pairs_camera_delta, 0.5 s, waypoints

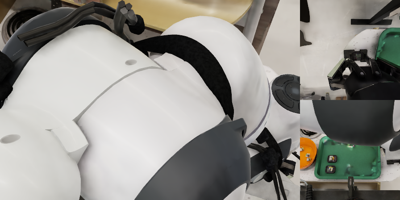R 204 153 980, 0 48 88, -95 -27 15, 52. Camera 954, 0 -48 -88

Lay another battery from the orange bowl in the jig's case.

position x=-32 y=-25 z=-31 rotation rx=-0.2 ry=+0.2 rz=+0.4 grip=+1
